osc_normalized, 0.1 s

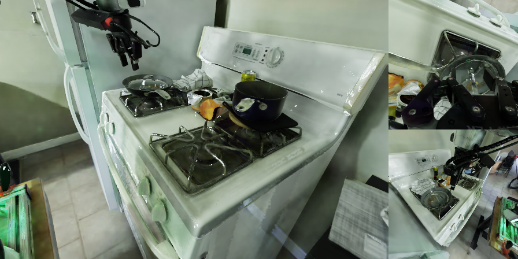R 470 288 175, 18 11 -98, -28 96 6, 54. Camera 229 -370 344, 54 65 -53, 79 -61 5

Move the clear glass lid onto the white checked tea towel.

[0.030, 0.029, -0.009, 0.005, -0.016, 0.025, -0.20]
